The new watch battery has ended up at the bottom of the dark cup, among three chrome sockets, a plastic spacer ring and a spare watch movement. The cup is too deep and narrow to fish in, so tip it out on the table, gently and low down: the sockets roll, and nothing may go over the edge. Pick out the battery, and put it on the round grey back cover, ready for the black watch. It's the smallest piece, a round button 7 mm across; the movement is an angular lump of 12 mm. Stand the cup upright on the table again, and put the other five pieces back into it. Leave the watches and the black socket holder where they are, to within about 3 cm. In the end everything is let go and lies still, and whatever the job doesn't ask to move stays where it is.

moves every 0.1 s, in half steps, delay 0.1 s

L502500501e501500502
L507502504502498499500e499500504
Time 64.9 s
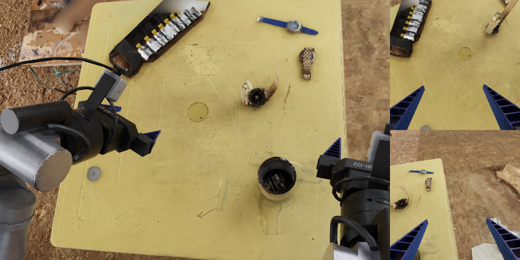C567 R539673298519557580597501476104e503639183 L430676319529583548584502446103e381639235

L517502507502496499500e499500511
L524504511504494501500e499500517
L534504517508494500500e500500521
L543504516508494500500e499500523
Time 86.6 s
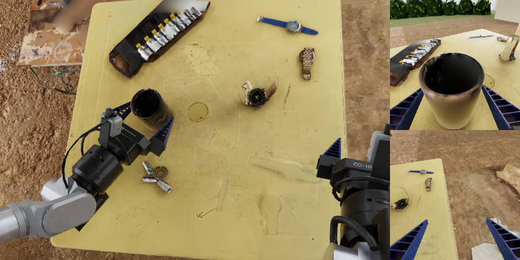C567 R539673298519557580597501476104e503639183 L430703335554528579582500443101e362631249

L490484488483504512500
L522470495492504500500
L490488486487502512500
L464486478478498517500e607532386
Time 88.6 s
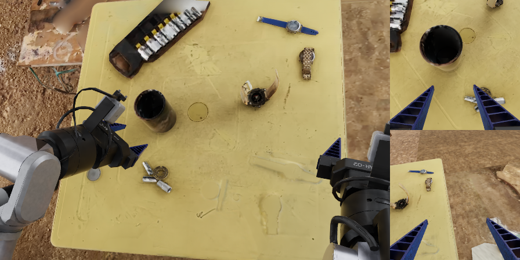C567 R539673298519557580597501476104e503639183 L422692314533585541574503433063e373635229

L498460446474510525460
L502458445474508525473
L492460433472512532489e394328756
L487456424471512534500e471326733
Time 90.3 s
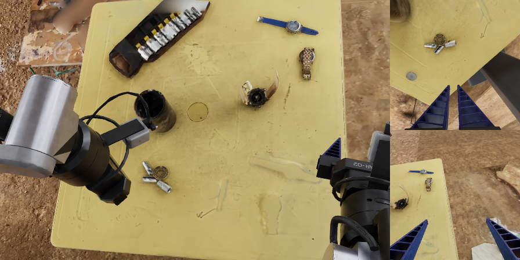C567 R539673298519557580597501476104e503639183 L425675281505599491565490425015e360596293

L544494438473500485500e504504501
L548488431469498482500e504506501
L556478429466494479500e502504499
L561470427464492478500e502504499
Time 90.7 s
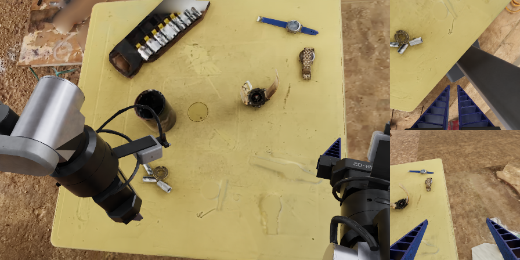C567 R539673298519557580597501476104e503639183 L435673267518594470563466430015e361596293

L571462430463488476500e504506501
L577450437461484474500e506506500
L582440446460482472500e506506500
L588432460460478472500e506506500
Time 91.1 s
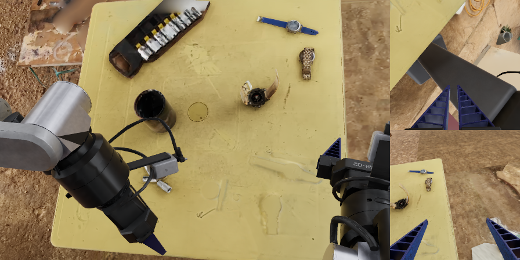C567 R539673298519557580597501476104e503639183 L451663252538576448559436450015e362597293

L591424476461472474500e507506502
L595422496461466474500e506506500
L595422517461462476500e506506500
L594426540462456478500e506508500
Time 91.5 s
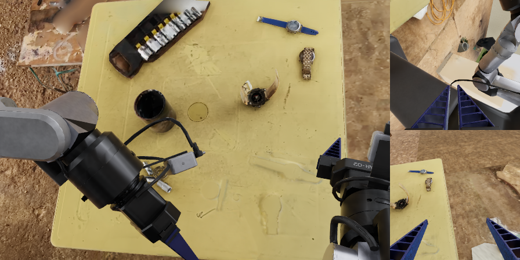C567 R539673298519557580597501476104e503639183 L471646248564548440551415486015e363599293

L590434562463452482500e506508500
L582448584465450488500e506508500
L573464603466446492500e506508500
L562484619468444497500e506506500
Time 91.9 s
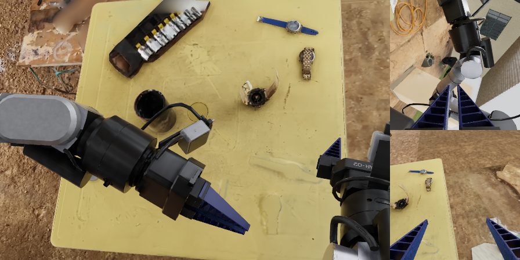C567 R539673298519557580597501476104e503639183 L489632262588524458537411527015e364600293

L548508630470442505500e506506500
L531528637472442511500e506506500
L512548636473442515500e506506500
L494570631473444521500e506506500
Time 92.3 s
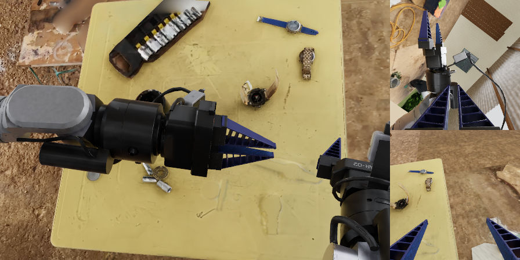C567 R539673298519557580597501476104e503639183 L498635290597523494522422559015e366602293

L477588618472446525500e506508500
L460604608474448531500e508510498
L443616588473452535500e506510498
L429620568474458537500e506508498
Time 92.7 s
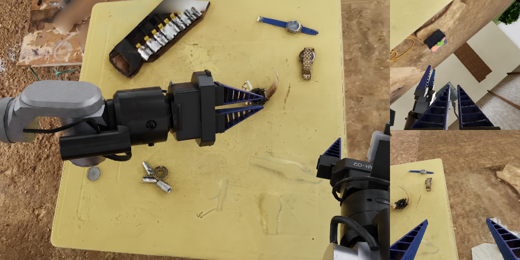C567 R539673298519557580597501476104e503639183 L492654314586544525508440579015e367603293

L418622546474462539500e506506498
L408620528473466542500e506506500
L406610508473470542500e506506500
L404598494473474542500e506506500
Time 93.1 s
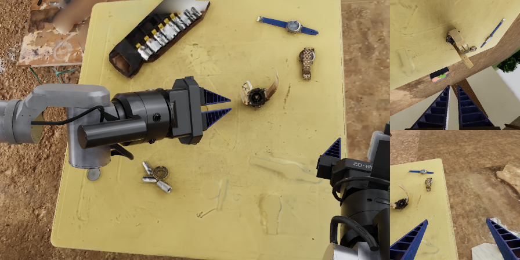C567 R539673298519557580597501476104e503639183 L474679323560572534499458591015e368604293

L403590477472480540500e506506498
L405578469474482537500e504504499
L408566459473484535500e504504501
L416554452475488533500e504504501
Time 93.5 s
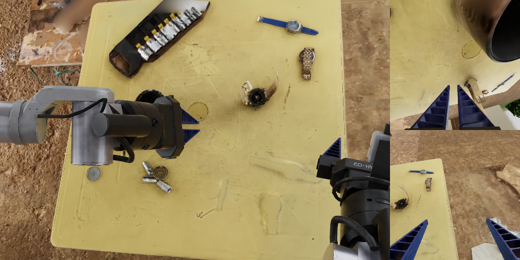C567 R539673298519557580597501476104e503639183 L454697317532592524494477597015e369605293

L425540454478492530500e504504501
L433532453479494527500e504504499
L443524459482494522500e504504499
L453516464484496517500e502502499
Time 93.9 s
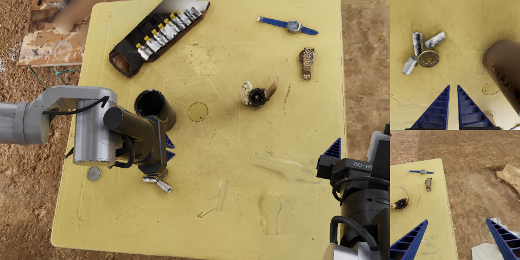C567 R539673298519557580597501476104e503639183 L438706307510599509491492599015e370606293

L462510472488498514500e502500499
L473506479491498511500e502500501
L486504488495500506500e502500499
L495502497e500500500
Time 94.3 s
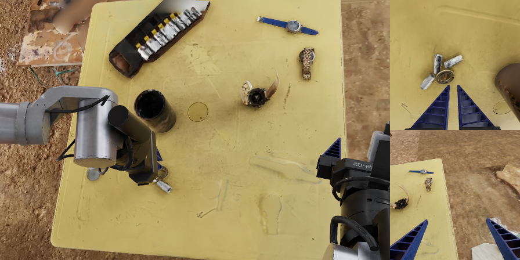C567 R539673298519557580597501476104e503639183 L431708301501600500490500599015e370606293

hold
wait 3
L498504499
L496506499
L496508499
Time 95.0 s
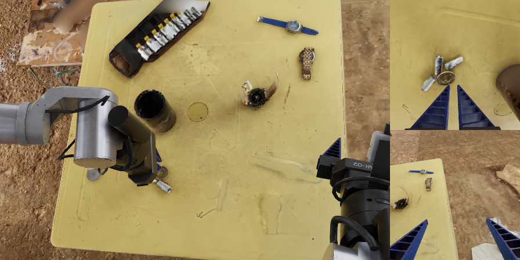C567 R539673298519557580597501476104e503639183 L431708301500600500490500599015e370606293

L496508499
L498508499
L499506498
L500508500
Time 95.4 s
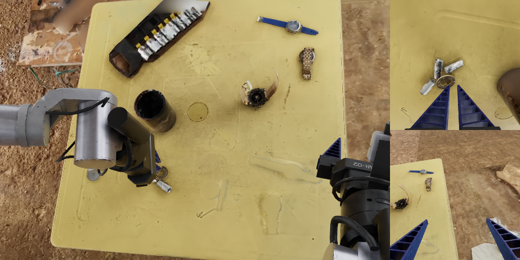C567 R539673298519557580597501476104e503639183 L430709301500600500490500599015e370607293

L500508500
L499508498
L501510498
L502510499
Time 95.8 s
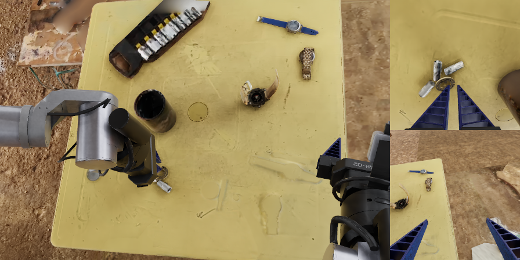C567 R539673298519557580597501476104e503639183 L430711301500600500490500599015e370608292

L500508500
L500508500
L499508498
L501504498
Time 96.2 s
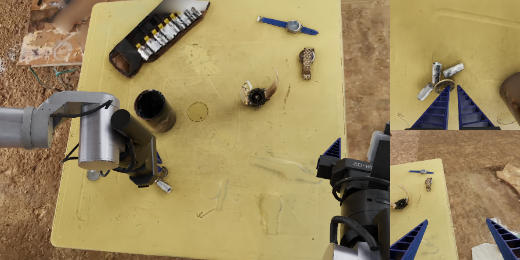C567 R539673298519557580597501476104e503639183 L430713301500600500490500599015e371608292

L502504499
hold
L500504500
hold
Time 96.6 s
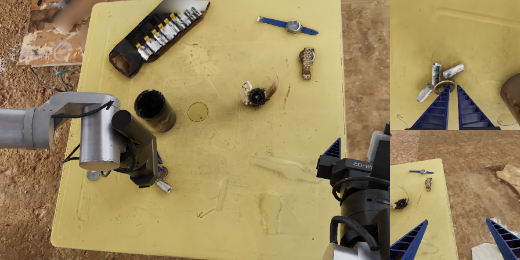C567 R539673298519557580597501476104e503639183 L430713301500600500490500599015e371609292

L501504498
L502504499
L500500500
hold
L500498500
hold
L500500500
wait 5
L500502500500500500485
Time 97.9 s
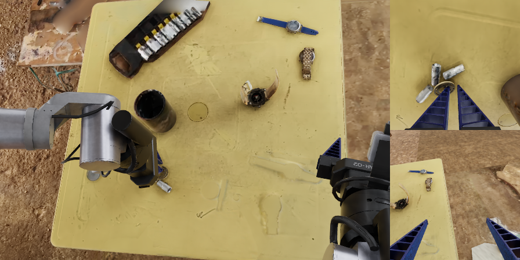C567 R539673298519557580597501476104e503639183 L430714301500600500490500599015e371609292

L500502500500500500485
L500500500500500500495
L500500500500500500495
L500502500500500500495
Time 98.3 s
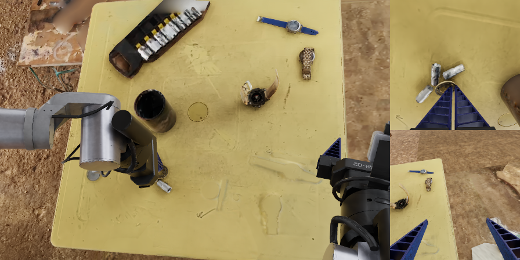C567 R539673298519557580597501476104e503639183 L430714301500600500490500600006e371608292

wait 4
L501484502
L499466504
L503438524504516499495
L504422541506532498495
L504420555506536498495
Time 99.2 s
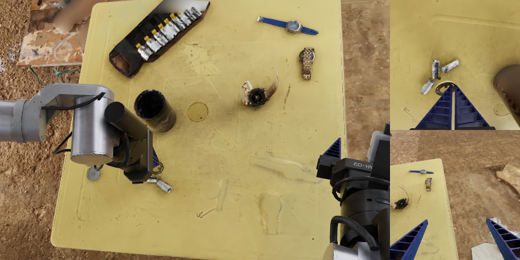C567 R539673298519557580597501476104e503639183 L429705303500600501498499600006e369604294

L504424560506536498495
L504428568506536498495
L503432570506536498495
L501438577508534498495
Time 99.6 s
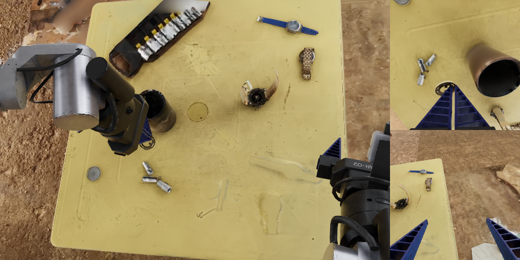C567 R539673298519557580597501476104e503639183 L430690315502600503527497596006e368593298

L501442579508534498495
L500444582506534498495
L500446584506534500495
L500468554504518501495
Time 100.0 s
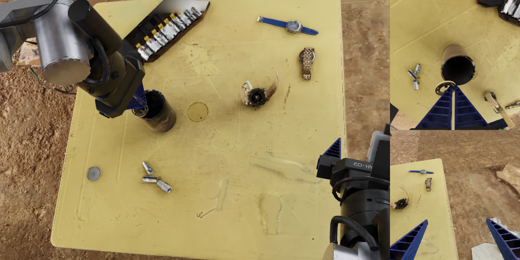C567 R539673298519557580597501476104e503639183 L430679330504600506552493585006e369586301

L501488518
hold
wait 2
L502528501e506516498
L506594498499498498495e522552495
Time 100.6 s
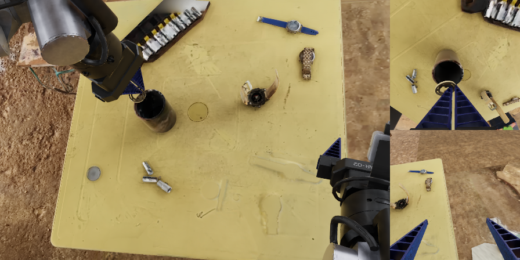C567 R539673298519557580597501476104e503639183 L430677335505600507556492582006e371586302

L504648486e534578488
L494626479499500502495e529568487
L493556490e512530492
L496512501
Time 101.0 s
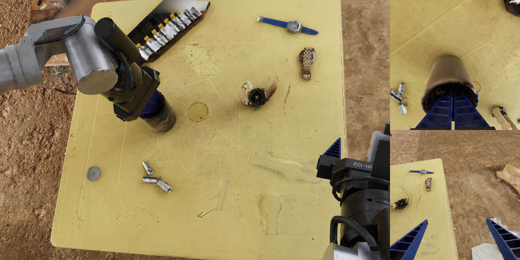C567 R539673298519557580597501476104e503639183 L431699333505600507556492582006e376597300

hold
hold
hold
L501496502500500500514
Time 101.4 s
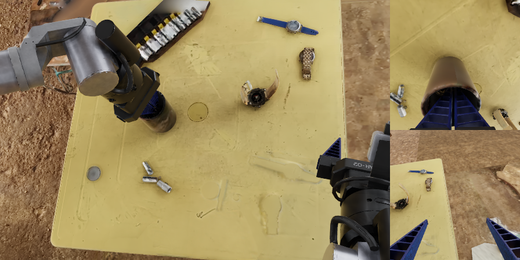C567 R539673298519557580597501476104e503639183 L431700333505600507556491582006e376598300

L500492500500500500505
L500466500500516500500
L502442501500532500500
L501426498510528512500
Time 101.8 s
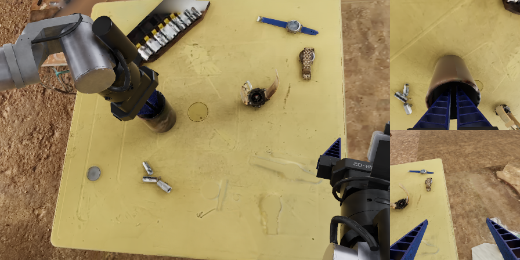C567 R539673298519557580597501476104e503639183 L430696332505600506563492577011e375595300

L498424488520520523500
L496428451521522527500
L484434427521520527500
L492464446510514514500
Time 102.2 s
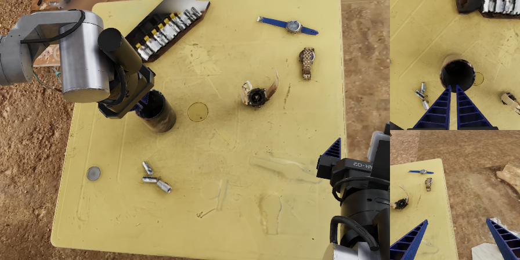C567 R539673298519557580597501476104e503639183 L428681327490598519574495567011e374588303

L501490483502506501500
hold
hold
hold
